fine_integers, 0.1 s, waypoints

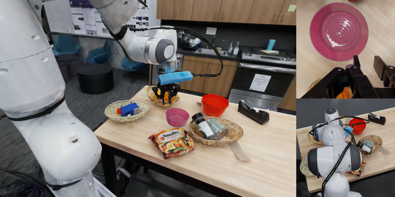R 487 -38 107, 4 -7 -100, -75 66 -7, 31. Camera -109 -322 497, 73 48 -49, 56 -83 2
48687,-3772,10715,-12870,28577,-1163,3094

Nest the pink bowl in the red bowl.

46603,-5251,9878,-12987,28367,-805,3088
